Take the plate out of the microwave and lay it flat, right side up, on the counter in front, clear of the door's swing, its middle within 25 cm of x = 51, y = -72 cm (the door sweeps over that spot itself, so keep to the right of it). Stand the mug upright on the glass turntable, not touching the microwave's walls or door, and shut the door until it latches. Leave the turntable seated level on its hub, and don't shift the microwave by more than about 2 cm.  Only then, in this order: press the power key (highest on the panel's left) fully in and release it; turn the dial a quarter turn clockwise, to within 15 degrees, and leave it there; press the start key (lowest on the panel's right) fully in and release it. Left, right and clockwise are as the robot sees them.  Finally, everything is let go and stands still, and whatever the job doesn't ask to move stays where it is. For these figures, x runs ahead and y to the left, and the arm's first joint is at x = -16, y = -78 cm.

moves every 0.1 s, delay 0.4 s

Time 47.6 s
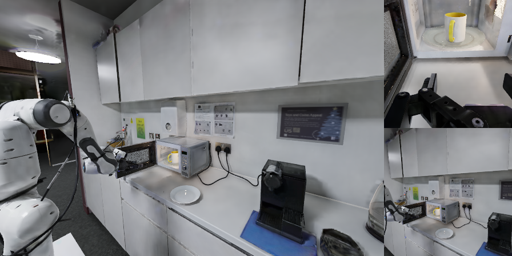C508 R401601506562525574576501435086e360502376

R466494477501502495460
R468492475501502495460
R468491474501503495463
R463491472501503495473
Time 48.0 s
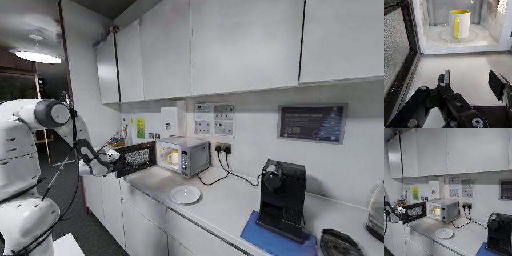C508 R388603504564524573575503434047e358502376

R469491476501502495482
R467491478501502495492
R467491479501503495500
R461492480501504495500
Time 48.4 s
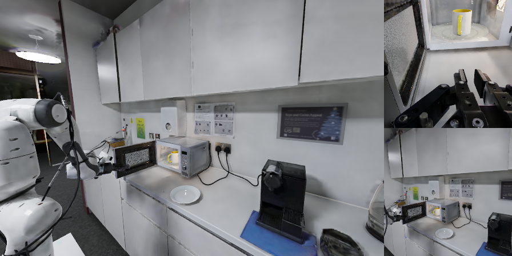C508 R379603500566522572573503432014e355502375

R469493483500503495500
R468496493500504495500
R467498503499506495500
R461500510499507496500
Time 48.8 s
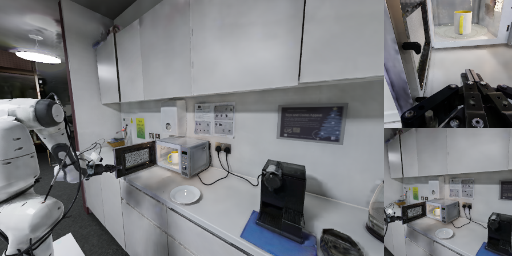C508 R366602495568519570571503430000e352502374

R468502511498506497500
R469504518498507497500
R471504524498508497500
R467503529498509497500
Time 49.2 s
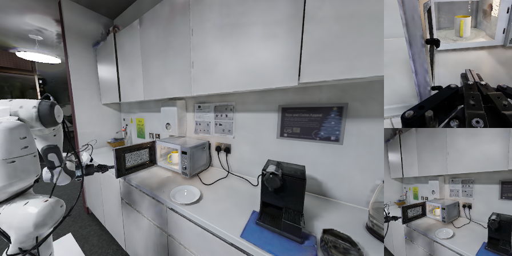C508 R355600493571516568569503427000e350503377

R473504524497508498500
R475505529497509498500
R477504533497509498500
R477503537498509497500
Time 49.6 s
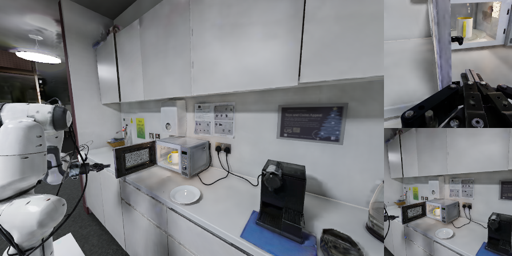C508 R346600499575514564565503424000e349507388

R493504540497508497500
R509504540497506497500
R518502536498504497500
R528498531499502496500
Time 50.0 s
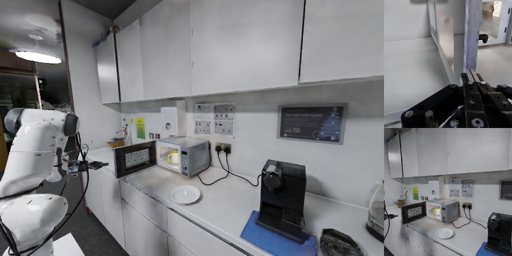C508 R339600508579515559559503419000e348514400

R534497525499500497500
R525497518498499497500
R525497505498498498500
R524496493498497497500
